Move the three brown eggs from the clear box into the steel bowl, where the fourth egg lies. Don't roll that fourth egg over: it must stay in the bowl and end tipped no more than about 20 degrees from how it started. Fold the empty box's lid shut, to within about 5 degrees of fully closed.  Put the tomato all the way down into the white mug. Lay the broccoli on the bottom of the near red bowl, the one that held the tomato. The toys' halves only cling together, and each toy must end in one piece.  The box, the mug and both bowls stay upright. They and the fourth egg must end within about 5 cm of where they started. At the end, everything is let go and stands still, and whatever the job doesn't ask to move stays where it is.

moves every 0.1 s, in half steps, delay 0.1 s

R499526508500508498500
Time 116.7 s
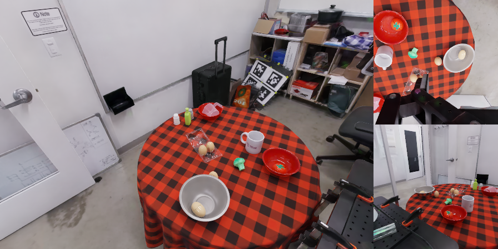C538 R594552353467594496444477421089e681500255

R500552518497514496500
R500576528497522494500
R501592538497526492500
R504598542497530490500
R505576536499524490500
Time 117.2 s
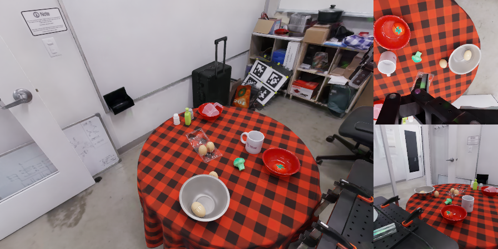C538 R593564356469595497436476427089e678498255

R505574536499524490495
R503576538501526490495
R504586542501528490500
R504572534501522490500
R504576534499522490500
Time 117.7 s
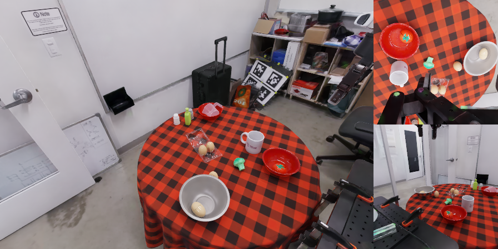C538 R593579361472596499426478437084e672493259

R505580538498526488500
R506588542498528488500
R504574534499524490500
R504578534498524488500
R503580536498526488500
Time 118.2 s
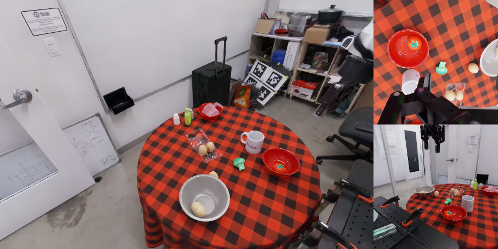C538 R593592366476597500417480448084e664487267

R501590540498528488500
R500574534499522490500
R500580534499522490494
R499582536497526492494
R499590538497528492500
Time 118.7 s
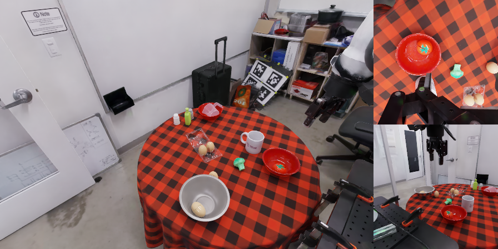C538 R594606371481598502410484460078e654482279

R498576533497524492500
R496580533497524490500
R493582537497526490500
R492590543497528490500
R489574540497522492500
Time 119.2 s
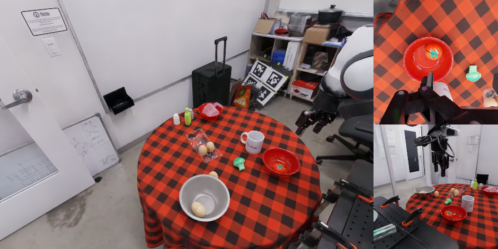C538 R595621375486599503404487474078e643480293

R489580542497522492500
R488584544497522492500
R488592546499524492500
R487578540499518492500
R489584540499518492495
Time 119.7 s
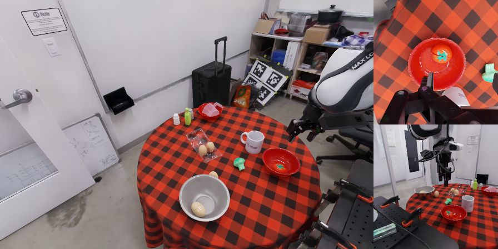C538 R595635380490599502401491487078e629483308

R487588540499520492495
R489596542499522492500
R491582538499516494500
R493584535499518494500
R495580535499520494500
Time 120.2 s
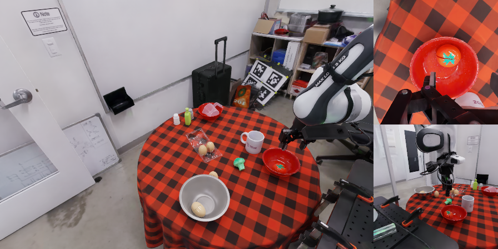C538 R594649384495600501400495499072e617490322

R496576533499520494500
R496570531499520494500
R494560527499518496500
R491542523500514498500
R490534519502514498500
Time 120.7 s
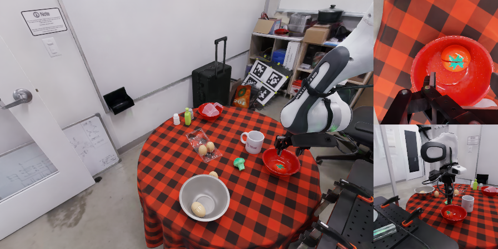C538 R595660386499600499400499508072e609497331

R492528517502514500500
R492526515502514500500
R492526513502512500500
R492526513502512498500
R494526513502512498500
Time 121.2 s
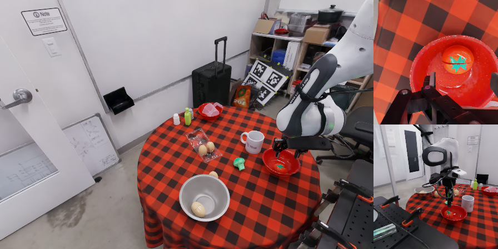C538 R595664387500600499401500513072e606501334

R492526513502512500500
R492520513502510500500
R491514511502508500500
R491508511502506500500
R491506511502506502500
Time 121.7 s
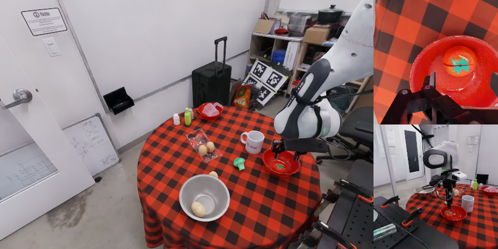C538 R595667387501600499401501516072e605503335

R491504511
R491504509
R493504509
R497504506
R501504504
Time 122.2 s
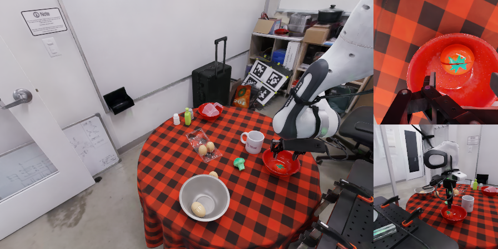C538 R594667388500600499402500518072e605503336

hold
hold
hold
hold
hold
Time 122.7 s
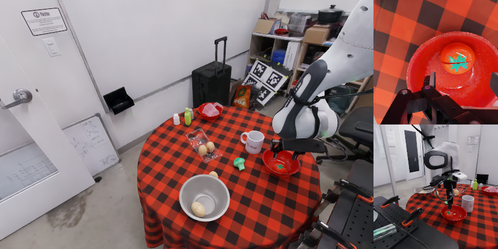C538 R594667389500600499402500519072e605504337

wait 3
R498514498500502500500
R498530498500504500500
R498554498
R500574500500504498500
R503584504
R503588506
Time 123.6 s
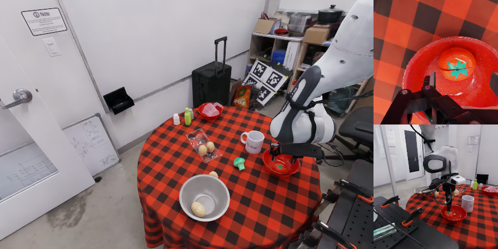C538 R593675387500600500402500522072e604509341

R503574508
R501560508
R501538510
R499520508
R499508508
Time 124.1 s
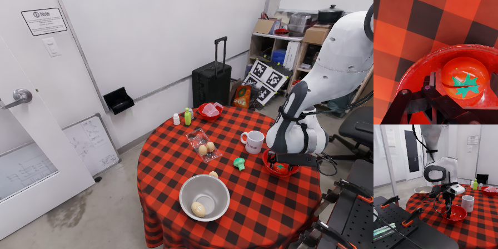C538 R594685388501600499403501523072e602518348

R501502506
R503500504
R503502504
R502502502500496500460
R502502502500498500460
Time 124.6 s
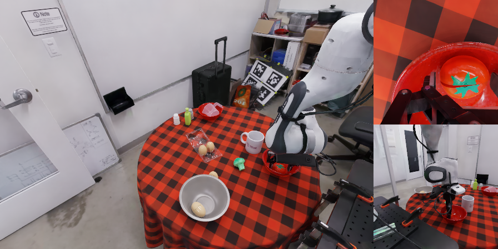C538 R594685388501600500402501522069e602518349

R500502500500498500460
R500502500500498500460
R500502500500500500460
R500502498500500500460
R500502498500500500460
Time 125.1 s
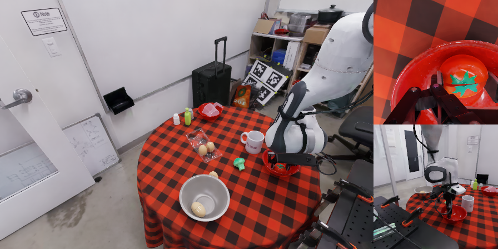C538 R594685389500600500402501521057e602517348

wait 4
R500472498
R500442498
R502398498
R503360492
R498334486
R494322483494502501490
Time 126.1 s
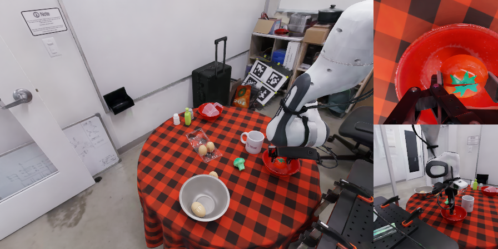C538 R594673393501600503402500519057e603510341

R484356498494504501490
R476396515492506501490
R475436527492506499490
R476468546492506497490
R472488562493506495490
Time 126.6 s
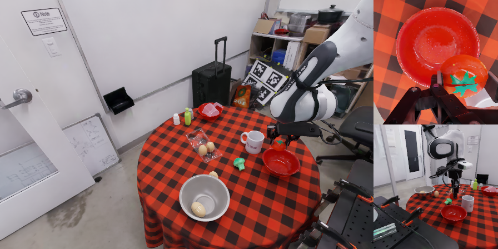C538 R588653400498600503402498519057e605499330

R467498573493506495490
R464506581493506493490
R465510585493506493490
R467512589495506493490
R469514589495506493490
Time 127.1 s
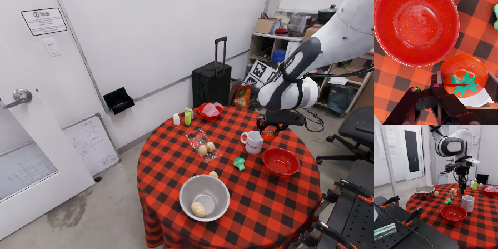C538 R580652415497600502402497519057e601504334

R473516584495506493490
R474518576493506493490
R485514552493506493490
R494526529493506493490
R500532512495506493490
